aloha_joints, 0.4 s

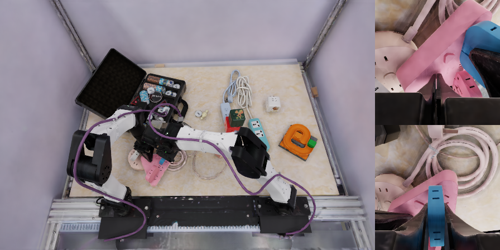R joints 69 128 108 -58 18 98, 197 146 78, 34 8 -94, -48 -84 -25, 17. L joints -14 92 57 -61 19 15, 190 211 70, -19 -29 -94, -44 -83 35, 0. Camera -173 22 982, 49 3 -87, 0 -100 -4
[-0.246, 1.609, 0.994, -1.058, 0.325, 0.268, 0.00, 1.202, 2.233, 1.892, -1.019, 0.316, 1.713, 0.19]

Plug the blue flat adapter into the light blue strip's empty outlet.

[-0.248, 1.653, 0.956, -0.941, 0.253, 0.304, 0.00, 1.205, 2.218, 1.985, -1.129, 0.317, 1.716, 0.00]
